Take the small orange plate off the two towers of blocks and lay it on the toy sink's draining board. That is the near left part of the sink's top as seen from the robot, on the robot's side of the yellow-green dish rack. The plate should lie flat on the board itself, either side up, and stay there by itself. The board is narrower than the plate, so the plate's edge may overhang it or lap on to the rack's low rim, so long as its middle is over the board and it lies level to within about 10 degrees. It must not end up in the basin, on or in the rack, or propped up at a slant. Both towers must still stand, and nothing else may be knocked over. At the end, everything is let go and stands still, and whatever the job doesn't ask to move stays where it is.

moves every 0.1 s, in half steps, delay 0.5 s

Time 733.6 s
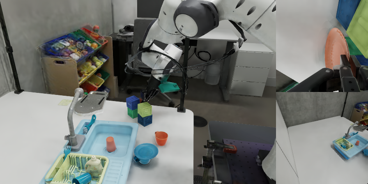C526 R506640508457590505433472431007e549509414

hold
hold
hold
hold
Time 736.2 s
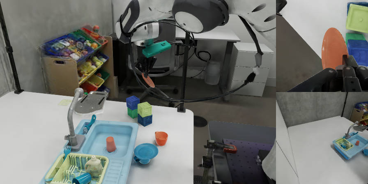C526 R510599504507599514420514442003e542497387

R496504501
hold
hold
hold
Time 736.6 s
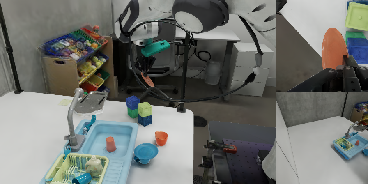C526 R509598505507599515420514442003e542497387

hold
hold
hold
hold
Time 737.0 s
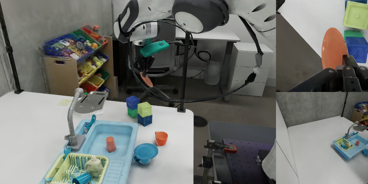C526 R508599504506599515420514442003e542497387

hold
R500502498e499500498
R506504493500500498498e499500496
R511510488499500494498e499498496
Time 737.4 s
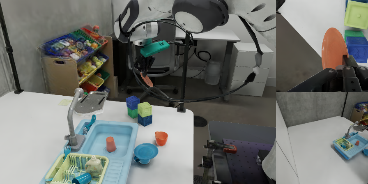C526 R508599505506599514420514442003e542497388

R517516479498500489498e499498494
R524524469495502486498e500496490
R532530460496502483498e501494488
R540532452495502478498e501492486
R546534443495502476498e502488482
R551534434494502474498e503484478
R555534427495500470498e506482475
R558530421495500468498e507478473
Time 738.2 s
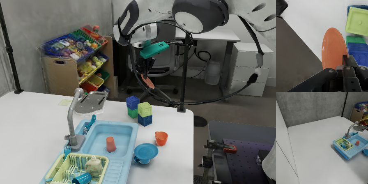C526 R510602502513598513421518441003e542498387

R561528416496498466498e509474471
R564524413498496465498e511470470
R568518412501494463498e512468468
R568514412501490461498e514466466
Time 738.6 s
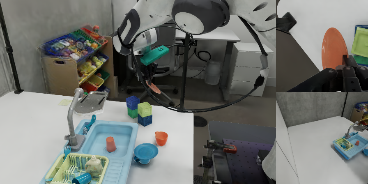C526 R517608496528595511425529441003e541498386

R570510414503488460498e514466466
R569506418505484460498e516466467
R566500421510482459498e516466467
R563496425512478460498e517464465
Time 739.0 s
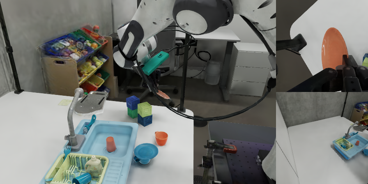C526 R526613487547587512434544439003e541497383

R558490430515474462498e519464465
R550486436517470463498e519464463
R541482440519464465498e521462464
R532480444520460468498e521462464
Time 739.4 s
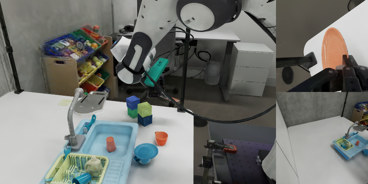C526 R535615478565573521453560436003e541496380

R521478447521456472498e523462464
R512478449520452476498e523462464
R500478449519448480498e525462465
R490480448521444482498e527462465
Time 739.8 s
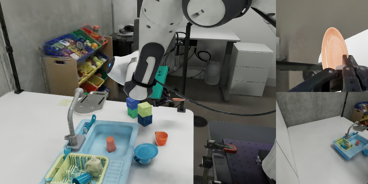C526 R540614471574555540478574437003e542494376

R478482445520442486498e527462465
R467484441517438490498e527464465
R458488436514436495498e529464466
R451490429511434498498e529464466
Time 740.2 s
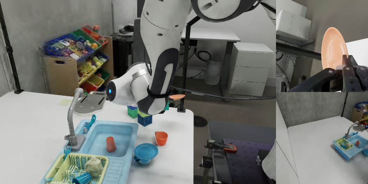C526 R537612467566538565506583445003e543491371

R449494420508434500498e530464468
R448498409505432503498e530464470
R448504401501432504498e532466471
R450506391499434506498e532466471
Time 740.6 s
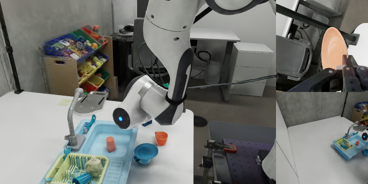C526 R527611461541526587527588461003e545489367

R454510384494434507498e531468473
R458512377492436506498e531468473
R465514372488436505498e531470474
R476514369486440505498e531470474
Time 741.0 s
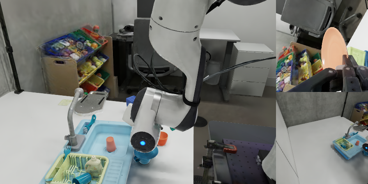C526 R512612450504522597535591477003e547486363

R487514367485442505498e530470476
R497516368485446503498e530472478
R506516370483448502498e529474480
R515516376484452500498e529476482
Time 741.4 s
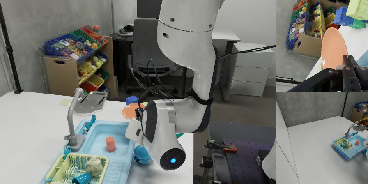C526 R498614432468524591535593488003e550484359

R524516384484456498498e527476482
R531514394484462496498e527478484
R539512406484466496498e526478486
R544512418487470495498e524480487
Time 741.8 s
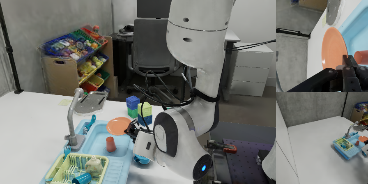C526 R488617411439529574533594490003e552481356

R547510433489474495498e521482489
R549510448493480494498e519484490
R550510465496486493498e516486492
R550508481498492491498e516488494
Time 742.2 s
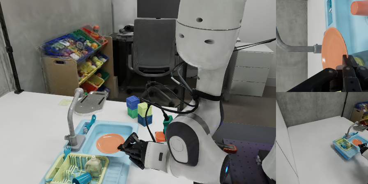C526 R485619392423533555532594489003e554480354

R548508495500496492498e514488493
R548506505502498492498
R547506509504500493498
R549508512504500491498
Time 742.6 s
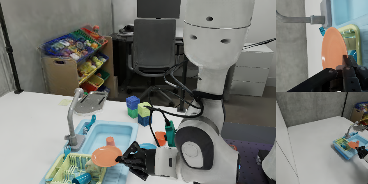C526 R485620381416535542533594487003e556479353

R548508514504500491498
R548508514504502491498
R540506512504502493498
R526500510
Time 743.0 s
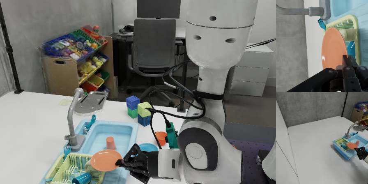C526 R485620379415535540533594486003e556478353

R513498507
R504496507
R499498504
R499502504
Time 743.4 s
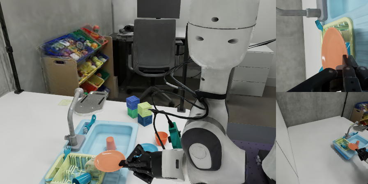C526 R489621379416537540535593487003e557478353

hold
R498504500
R498504500
R498504500
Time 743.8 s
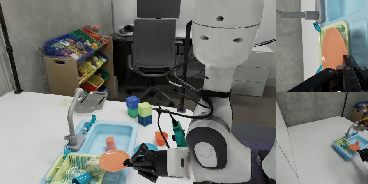C526 R491620380416537540536593488003e558477352

R496504499
R496504499
R496504499
R498504500
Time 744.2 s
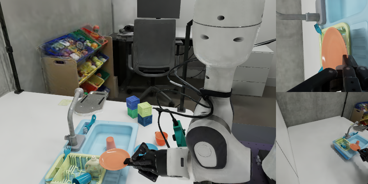C526 R491620381417537541535593488003e558477352

hold
hold
hold
R500520500
R500536498
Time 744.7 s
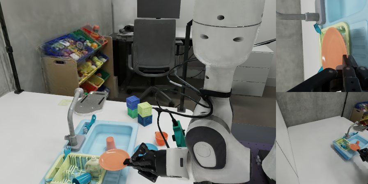C526 R491620380417538541536593487003e558477352

R501550496
R499560494498500501498
R498556491
R498548493497500505498
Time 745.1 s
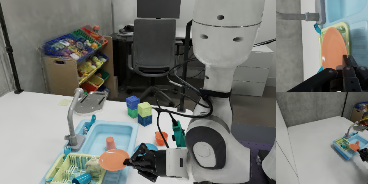C526 R491620380417538541536593488003e557478352

R497534495496500507498
R499524498496500507498
R499514498496500507498
R499506498496500507498
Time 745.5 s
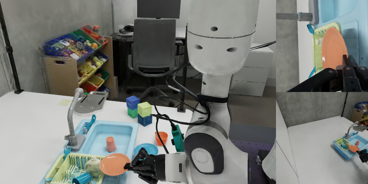C526 R491627380418540541538592488003e554482351

R499502496496500507498
R501500496496500507498
R501500496496500507498
R501500496496500507498
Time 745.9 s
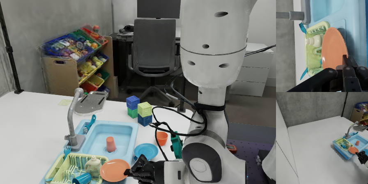C526 R491631380418540541539592489003e551486349

R502502499497500505498
hold
hold
hold
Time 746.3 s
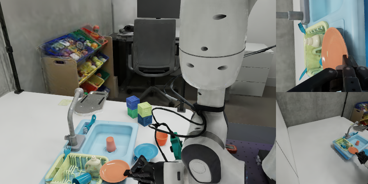C526 R490631380418539541538592488003e550487349

hold
hold
hold
R502496499500500500514
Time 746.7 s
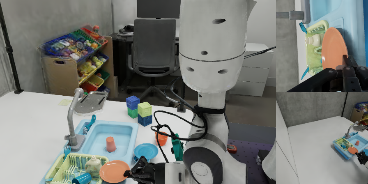C526 R491632379417538541536592487003e549488349

R504496499500500500511
R507496498500500500521
R514504495499500498512
R529500489499500496528
R548504479498500493520
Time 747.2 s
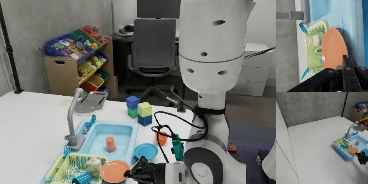C526 R491632379417538541536593487004e549488349

R573490468498500493540
R585468461499502498535
R582442460500500500540
R575424460500500500538
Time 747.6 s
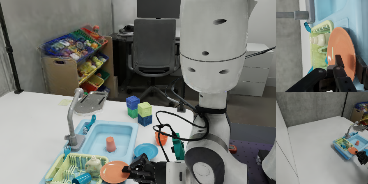C526 R491630379416535540533594488025e550487348

R554428472500500502529
R537438482500500502520
R520454493500500502510
R511470496
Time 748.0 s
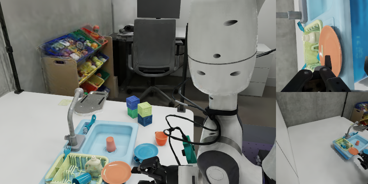C526 R501630375417538541536592487060e552485347

R505480497
R503486497
R503488497
R503488497
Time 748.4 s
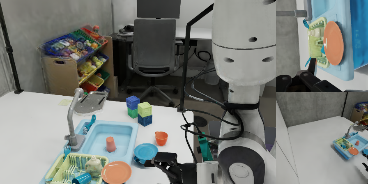C526 R508623371417538540536592486088e558479346

R503490495
R501492494
R501496496
hold
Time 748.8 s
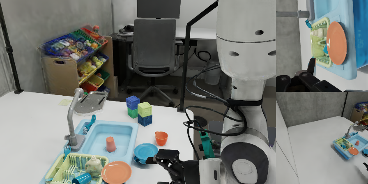C526 R508622372417538540535593486088e560477346

hold
R500504502
R499504504
R499504504
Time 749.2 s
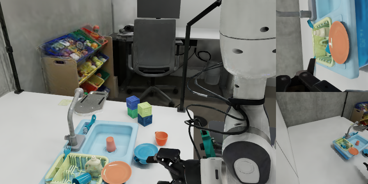C526 R509620371416537540534593486088e561476346

R497502503
hold
hold
hold
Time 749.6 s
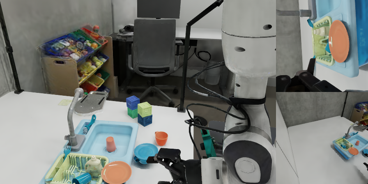C526 R509620371416538540535593486088e562476346

hold
hold
hold
hold
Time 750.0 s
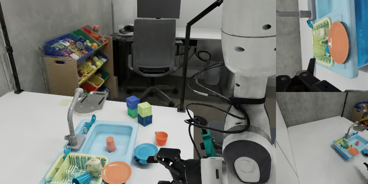C526 R509620371417538540536593487088e562476346

hold
hold
hold
hold
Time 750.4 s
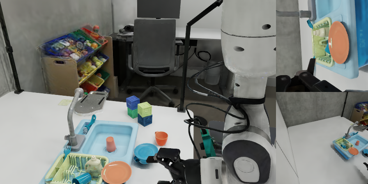C526 R509620371417538540535593486088e562476346

hold
hold
hold
hold
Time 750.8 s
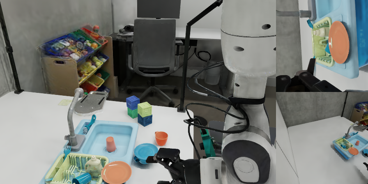C526 R509620371417538540535593486088e562476346

hold
hold
hold
hold
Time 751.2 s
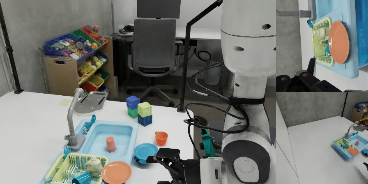C526 R509620371417538540535593486088e562476346

done
